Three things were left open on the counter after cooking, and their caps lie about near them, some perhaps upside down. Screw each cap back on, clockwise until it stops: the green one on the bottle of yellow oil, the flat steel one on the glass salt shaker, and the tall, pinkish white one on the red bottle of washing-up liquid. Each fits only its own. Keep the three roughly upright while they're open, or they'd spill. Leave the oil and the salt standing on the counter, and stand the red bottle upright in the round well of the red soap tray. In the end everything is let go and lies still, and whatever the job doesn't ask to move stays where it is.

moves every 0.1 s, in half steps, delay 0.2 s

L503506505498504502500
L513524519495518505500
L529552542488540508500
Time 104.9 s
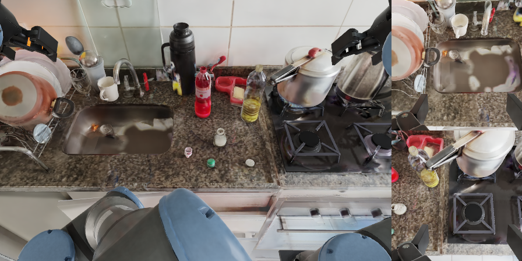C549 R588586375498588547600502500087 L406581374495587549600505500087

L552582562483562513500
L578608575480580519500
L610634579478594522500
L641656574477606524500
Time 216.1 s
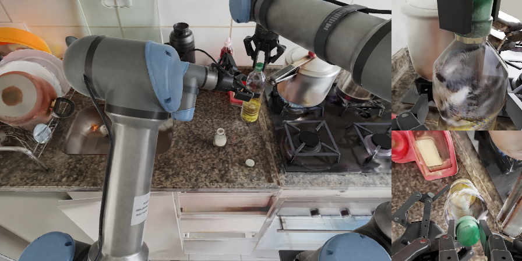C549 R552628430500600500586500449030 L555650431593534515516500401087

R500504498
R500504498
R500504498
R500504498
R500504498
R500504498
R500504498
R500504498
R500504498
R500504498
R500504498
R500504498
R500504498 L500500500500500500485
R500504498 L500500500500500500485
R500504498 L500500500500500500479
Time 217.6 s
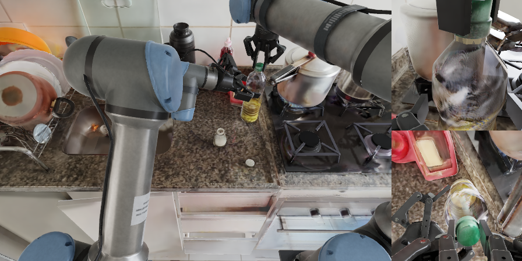C549 R552628430500600500586500449030 L555650431593534515516500401087

R500504498 L502500500500500500492
R500504498 L502500500500500500460
R500504498 L502502500500500500460
R499504496498522500490 L500502500500500500460
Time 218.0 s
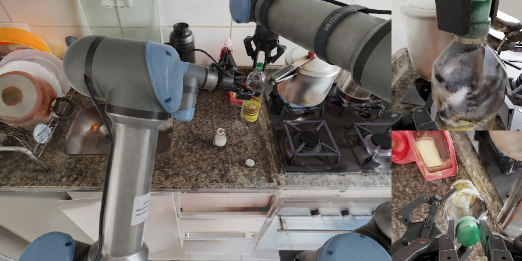C549 R552628430500600501586500449030 L556650431593534515516500401067

R499506496498544500490 L500502500500500500460
R498506498498560500490
R498506498498560500490
R498506498498538500490
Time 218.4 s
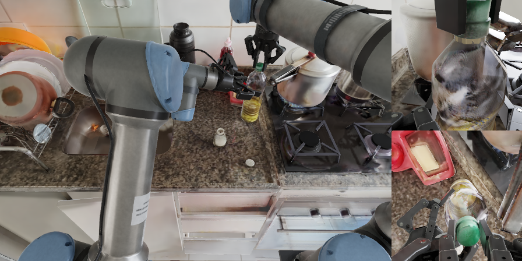C549 R552628430500600500577500436030 L556650431593534515516500401067

R499506496498516500490
R498504498
R499506496
R498506498
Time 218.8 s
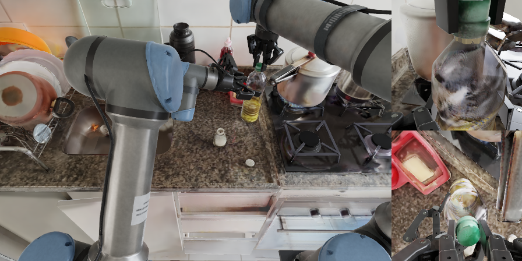C549 R552628430500600500561500421030 L556650431593534516516500401066

R498506498
R499504496
R499504496
R499504496
R498506498
R499506496
R499504496
R499504496
R498506498498522500490
R498506498498544500490
R498506498498562500490
R498506498500560500490
R498504498500538500490
R496502497500516500490
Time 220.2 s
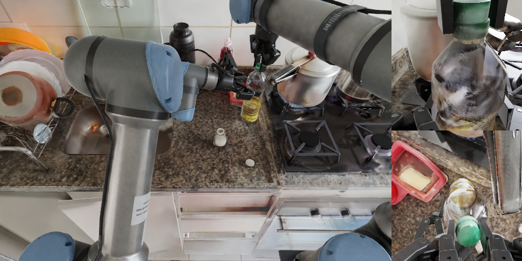C549 R552629430500600500533500406030 L556650431593534516516500401066

R496502497
R496502497
hold
hold
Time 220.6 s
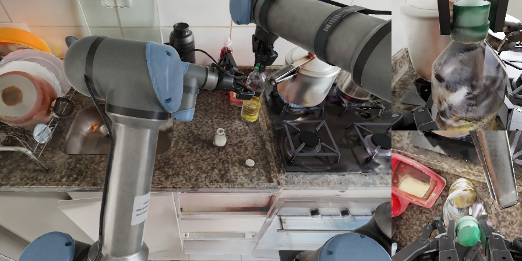C549 R552629430500600500527500404030 L556650431593534516516500401066

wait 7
R498502498
R498504498
R498504498498520500490
R496506497498542500490
R498506498498560500490
R498504498500560500490
R498502498500560500490
R498502498500560500490
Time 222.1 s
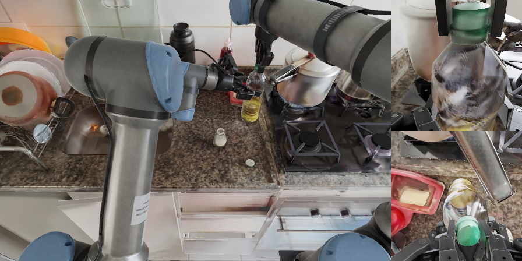C549 R552630430500600500496500400030 L556650431593534516516500401066

R498502500500538500490
R498502500500516500490
R498500498
R498500498
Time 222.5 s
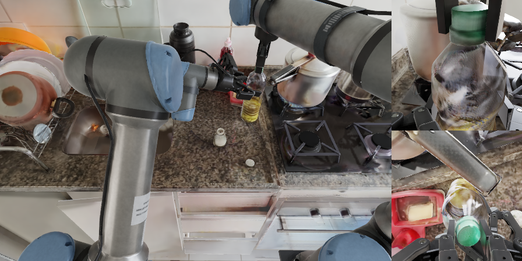C549 R552630430500600500470500404030 L556650431593534516516500401066

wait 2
R498500500500514500490
R498500500500530500490
R498500500500552500490
R498500498500560500490
R498500498500558500490
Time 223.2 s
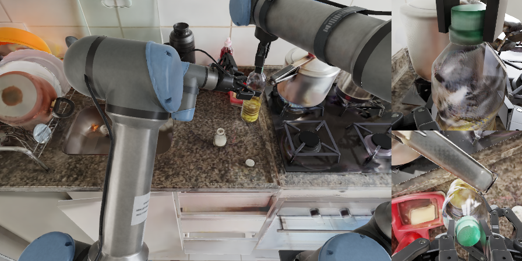C549 R552630430500600500459500409030 L556650431593534516516500401066

R498498498500550500490
R498498500500552500490
R498498500500560500490
R498498500500564500490
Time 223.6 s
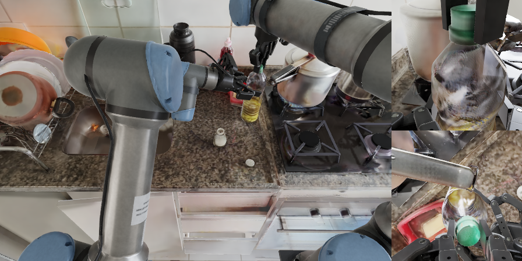C549 R552630430500600500430500428030 L556650431593534515516500401066

R498498500500564500490
R498498500500540500490
R498498500500518502490
hold
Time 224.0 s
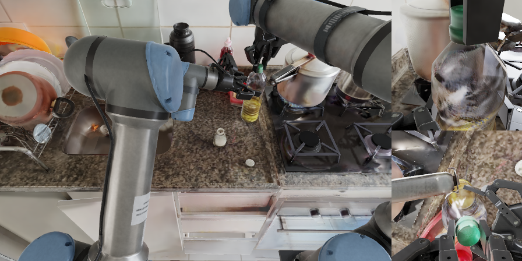C549 R552630430500600500407500463030 L556650431593534515516500401066

hold
hold
hold
R498496500500494500490
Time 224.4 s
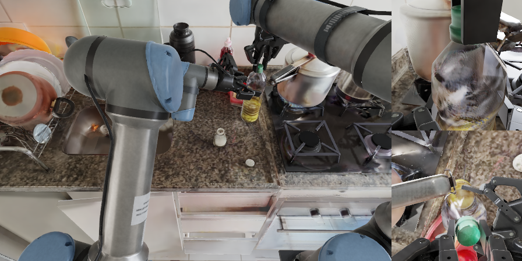C549 R552630430500600500407500464030 L556650431593534515516500401066

R498492500500488500490
R498494500500488500490
R500494502
R500496502
R500496502
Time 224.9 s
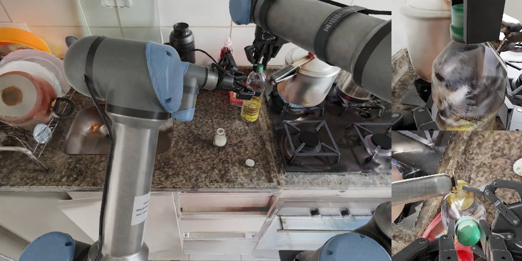C549 R552629430500600499409500458030 L556650431593534515516500401066

R500496502
R500496502
R500496502
R500496502
R500496502
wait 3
R500500500500508500490
R500502500500516500490
R500504500500524500490
R500506500500522500490
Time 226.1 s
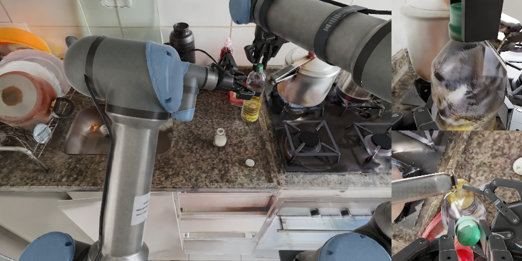C549 R552629430500600500407500462030 L556650431593534515516500401066

R500506500500514500490
R502506498500536500490
R502506498498562500490
R503506496498554498490
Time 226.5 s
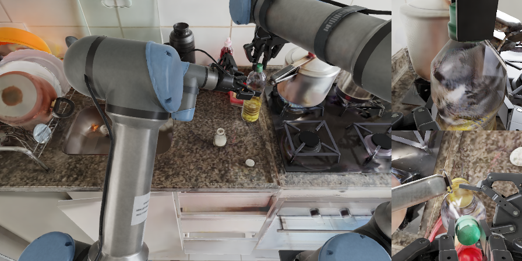C549 R552629430499600500403499474030 L556650431593534515516500401067

R503508496498522498490
R503508496
R501508496
R501508496
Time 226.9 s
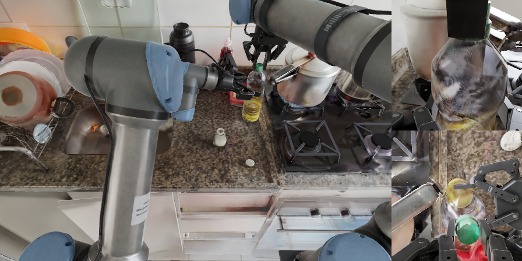C549 R552629430500600501400500497030 L556650431593534515516500401066

R501508496
R502506498
R502506498
R500506498
R500504498
R500504498
R500504498
R500504498
R500504498
R500504498
R500504498
R500504498498518500490
R500504498498534500490
R500502498498544500490
R500502500500544500490
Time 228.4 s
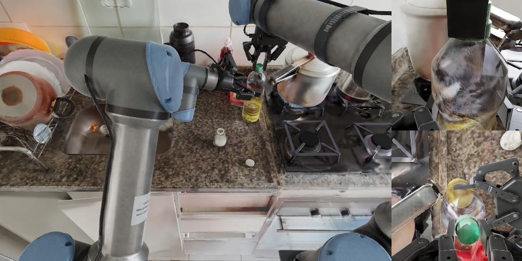C549 R552629430500600500400500507031 L556651431593534515516500401066

R500502500500528500490
R500502502500512500490
hold
hold
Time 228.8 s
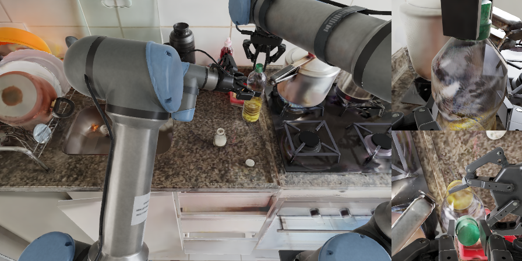C549 R552629430500600500403500525030 L556651431593534515516500401065

L500498500500500500522
R500504500 L500498500500500500522
R500504500 L500498500500500500522
R500506500 L498500500500500500517
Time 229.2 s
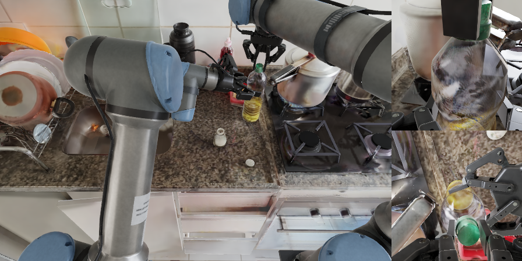C549 R552629430500600500403500525030 L556650431593534515516500401070

R500504500500500500518 L488500498500500500505
R500504500500500500518 L478500496
R500502498500500500518 L472500495
R502502498500500500514 L472502495
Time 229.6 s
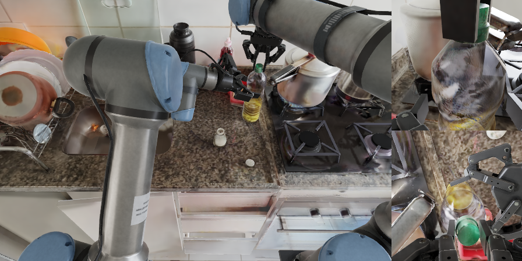C549 R552629430500600500403500525033 L554650430593534515516500401087

R500490500 L470502495
R500480500 L472502495
R500480500 L480500496
R500480500500488500500 L484500497
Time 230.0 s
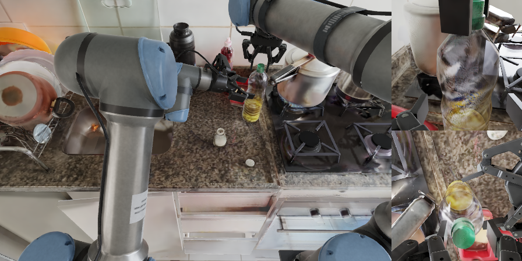C549 R552629430500600500403500525048 L549650430593534515516500401087

R500480502500476500500 L483500495
R500478502500470500500 L481500494
R500482500500472500500 L482500497
R500482500500474500500 L484498497
